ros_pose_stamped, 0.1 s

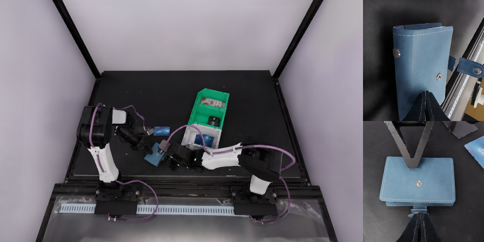R 160 92 67, 37 62 -69, 87 -50 1, 0. L 195 177 30, -37 -69 -62, -28 -55 79, 0. Camera -182 -3 965, 51 3 -86, 2 -100 -2
right_pose: {position: {x: 0.1600, y: 0.0922, z: 0.0672}, orientation: {x: -0.796, y: -0.461, z: -0.341, w: 0.192}}
right_gripper: {position: 0.0000}
left_pose: {position: {x: 0.1949, y: 0.1775, z: 0.0303}, orientation: {x: 0.873, y: -0.216, z: -0.109, w: 0.424}}
left_gripper: {position: 0.0000}

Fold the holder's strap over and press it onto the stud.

right_pose: {position: {x: 0.1635, y: 0.0975, z: 0.0570}, orientation: {x: -0.806, y: -0.462, z: -0.322, w: 0.182}}
left_pose: {position: {x: 0.1974, y: 0.1802, z: 0.0247}, orientation: {x: 0.877, y: -0.225, z: -0.108, w: 0.409}}
